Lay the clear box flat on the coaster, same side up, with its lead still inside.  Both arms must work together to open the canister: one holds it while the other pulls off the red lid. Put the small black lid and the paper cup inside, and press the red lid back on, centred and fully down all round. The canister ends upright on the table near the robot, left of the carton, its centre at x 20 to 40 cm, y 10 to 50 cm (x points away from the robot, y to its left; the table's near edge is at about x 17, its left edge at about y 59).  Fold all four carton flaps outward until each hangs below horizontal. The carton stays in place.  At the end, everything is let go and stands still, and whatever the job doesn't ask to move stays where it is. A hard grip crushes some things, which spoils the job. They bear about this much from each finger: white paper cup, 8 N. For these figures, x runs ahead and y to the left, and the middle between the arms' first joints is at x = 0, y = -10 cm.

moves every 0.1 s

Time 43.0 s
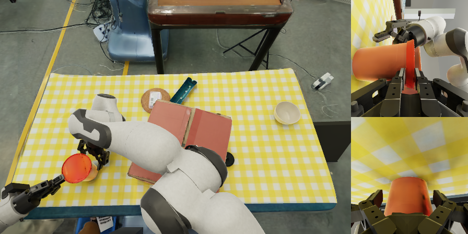C567 R403708286466567434589500454085e504609258 L388687271580500560499400500016e372574221

R498507493
R498507494
R498506495
R498507494
R497507493
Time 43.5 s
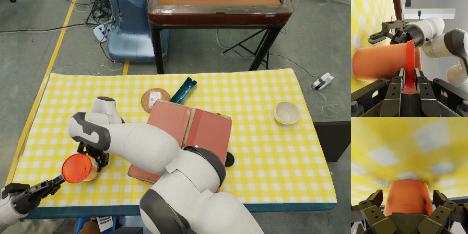C567 R402710284466567434589499454085e504610258 L388687271580500560499400500016e372574221

R497507493
R498505494
R499504496
R500502498
R500501498
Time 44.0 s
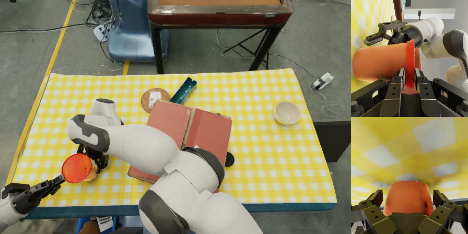C567 R401712283466567434589499454085e503610258 L388687271580500560499400500016e372574221

hold
hold
hold
R501499498
R500498499
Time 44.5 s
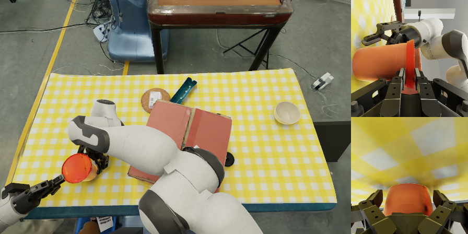C567 R401713283466567435588499453085e503610258 L388687271580500560499400500016e372574221

R500496499
R500495500
R500496500
R500497500
hold
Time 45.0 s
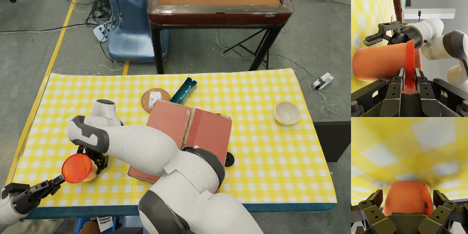C567 R401712282465567434588500453085e503609258 L388687271580500560499400501016e372574221

hold
R502501501
R502501501
R501501501500501500460 L500500501500500500514
R501500501500500500460 L500500501500500500510
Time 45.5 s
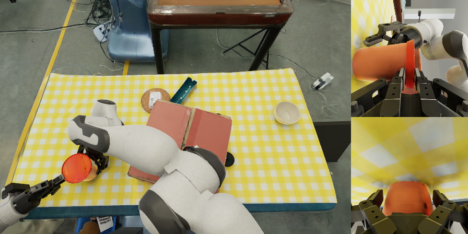C567 R401712282465567434588500453080e503609258 L388687271580500560500400501020e372574221

R500500501500500500460 L500500501500500500510
R500501500500500499460 L500498502
R499500500500500499460 L499495503
R499500500500500499460 L499496503
L499496502
L499496502
L499496502
L499496502
L499496502
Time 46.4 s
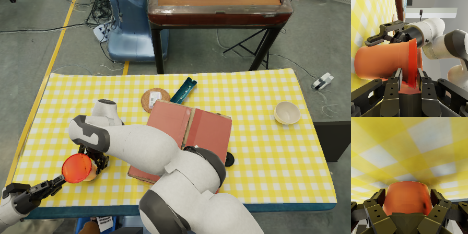C567 R402712282465567434588500453075e503609258 L388688271581501559500400502026e372574221

L498497502
L497497501
L495497501
R500502501 L494497500
R500503501 L493497500
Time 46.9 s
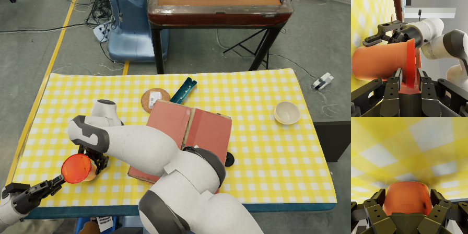C567 R401712282465567434588500453075e503609258 L388687271581500559499400501026e372574221

R500503501 L494497499
R500503501 L495498499
R500503501 L496498499
R501503501 L496499500
R501503501 L496499500
R501503501 L496499500
R501503501 L497499500
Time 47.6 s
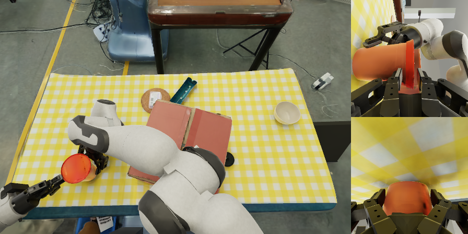C567 R401712282465567435588500452075e503609257 L387687271580500560500400501026e372574221

R501503501 L498499499
R501503501
R501503501
R500502500
R501502500
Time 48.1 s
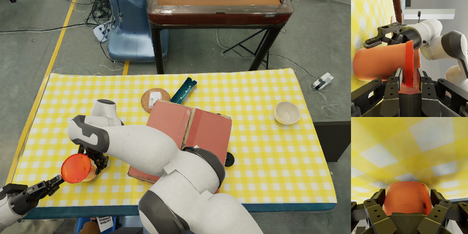C567 R401712282465567434588499453075e503609258 L386687271580500560500400500026e372574220

R501502500
R501502500
R500502500
R500502500 L502500501
R500502500 L503500501
R500502500 L503500501
R500502500 L503500501
R500502500 L502500501
R501502500 L502500501
R500502500 L502500501
R500502500
R500502500
R500502500
R500502500
R500502500
R500502500
R500502500
R500502500
R500502500 L499501500
R500502500 L498502499
R500502500 L498502499
R500502500 L498502499
R500502500 L499502499
R500502500 L499501499
R500502500
R500502500
R500502500
R500502500
R500502500
R500502500
R500502500
R500502500
R500502500
R500502500 L500500500501500500474
R500502500 L500500500501500500474
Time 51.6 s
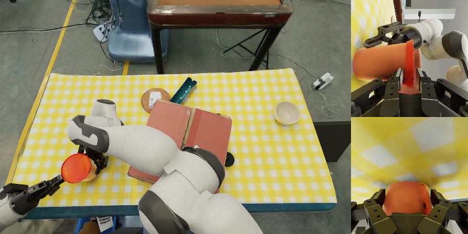C567 R401712282465567434588499453075e503609258 L387687271580500560500400501019e372574220

R500502500 L500500500501500500476
L500500500501500500486
L500500500501500500486
L500500500501500500486
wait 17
L500495500
L500490500
L500485500
L500480500
L500474500
R500502500 L500470500
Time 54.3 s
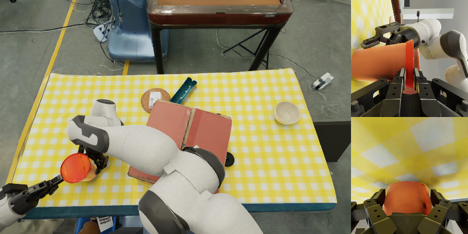C567 R401712283466567434588499453075e503609258 L386685271580498560499400498014e372574220

R500502500 L500473500
R500502500 L501481499497500501490
R500502500 L502488498496500501490
R500502500 L503492497495500501490
R500502500 L503494497495500500490
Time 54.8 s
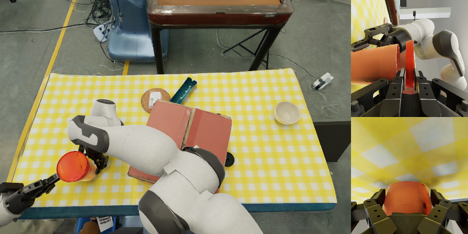C567 R401712283466567434588499453075e503609258 L386680272580497560500400496014e374571219

R500502500 L502495497495500500490
R501502500 L502495498496500501490
R500502500 L501497498497500501490
R500502500
hold
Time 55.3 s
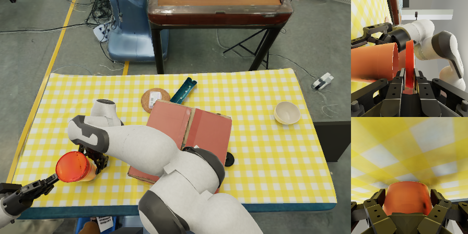C567 R401712283466567434588499453075e503609258 L386678271580499561499400500014e377569218

L501503500
L501503500
L500503500
L500502500
L500502501
L500502501
L500502501
L500502501
L499502501
L499502500
L499502500
L499502500
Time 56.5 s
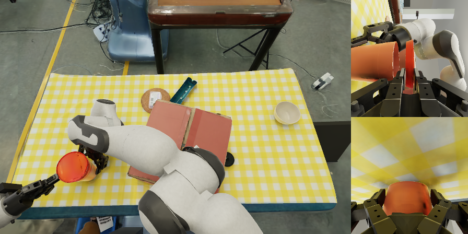C567 R401712283466567434588499453075e503610258 L387678271580500560500400500014e377568217

R500502500500500501514 L489501493500496500490
R500502500500500501510 L480501485500492500490
R500502500500500501510 L471499478500488500490
R500502500500500501507 L467497474501486500490
R502487506 L466494473503485500490
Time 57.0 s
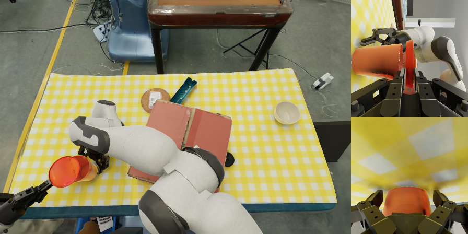C567 R402714283466568435588499453085e503610258 L380680266575502566500400503014e376568215

R505478513 L468493473503485499490
R509470520 L469492474504485500490
R511463523 L470492475504485500490
R512456522 L470492476504485500490
R512451519499499500500 L469492477504484500490
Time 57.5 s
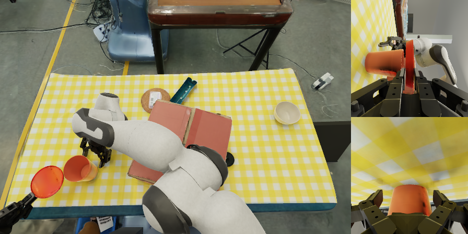C567 R404709290464568436588500452085e505610259 L368679254561503579499400504014e374568207

R510444514501499498500 L470492480505485501490
R509438510504499497500 L470492482505485501490
R508438506504499497500 L473493486505487501490
R510436503505498496500 L481494493504491501490
R513437501505498495500 L488495499504494501490
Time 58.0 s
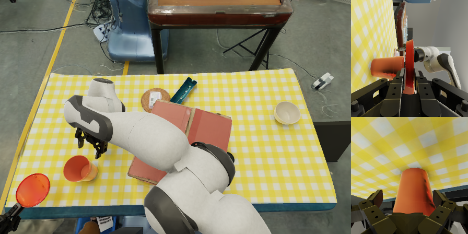C567 R405694297466572440587501451085e507602258 L360678246551503586499400504014e373568203

R515438500505498495500 L492495503504496500490
R515438500506499495460 L494495505505496500490
R515438499506499495460 L494495505504496500490
R515439499506499495460 L495496504504496500490
R515439498506498494460 L496497503503497501490
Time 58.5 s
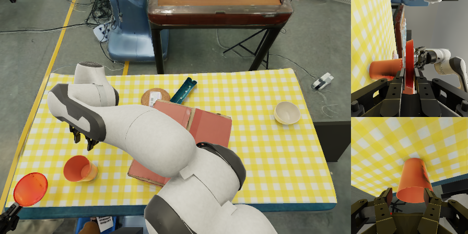C567 R407676301469579447587501451049e509592255 L359677247549501587499400502014e373568202

R515439498506498494469 L498498501503498501490
R514442498505498495480
R512453497503499496494
R510458497503499497500
R509464497502499497500
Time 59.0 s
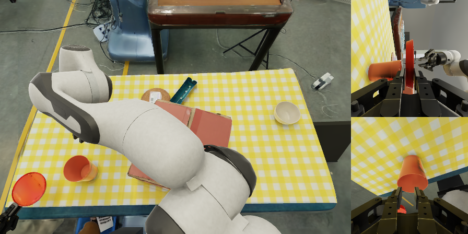C567 R409662303473584452587501452023e511586252 L358677247548500588500400500014e372568202

R508466496502499497500
R508467495502499498500
R507468495
R508470494501498498500
R508472494
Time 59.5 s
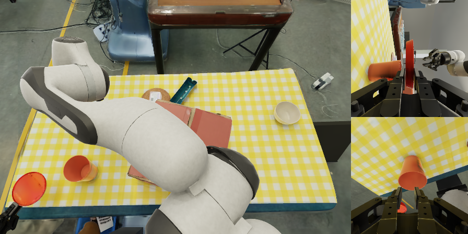C567 R410656305474586455587501451023e511584250 L358677247548500588500400500014e372568202

R507473493
R506474493501499498500
R506475493
R506477492
R506479491
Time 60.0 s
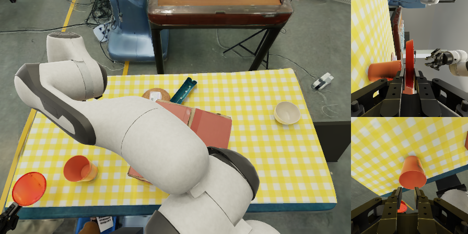C567 R410653306475587457587501451023e511583250 L358677247548500588500400500014e372568202

R507481491
R507482491
R505484492
R503488494
R501494495
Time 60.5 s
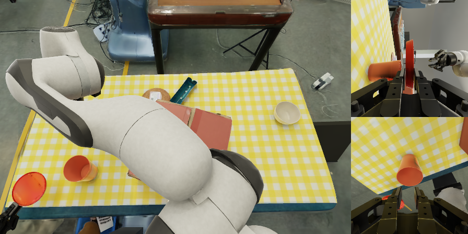C567 R412648305477587457588500453023e511581249 L358677247548500588500400500014e372568202

R500500496
R500504497
R499504498
R498502499
R497499500
